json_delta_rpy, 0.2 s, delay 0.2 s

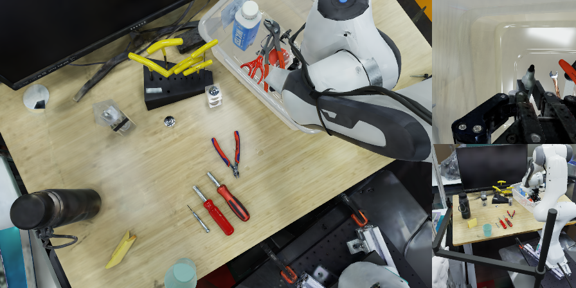R 486 -191 58, -16 -10 -98, 98 11 -17, 16. Camera 433 150 746, 12 -10 -99, -59 -81 0

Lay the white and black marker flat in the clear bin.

{"arm": {"position": {"x": 0.0, "y": 0.1, "z": -0.6}, "grip": 0.04}}
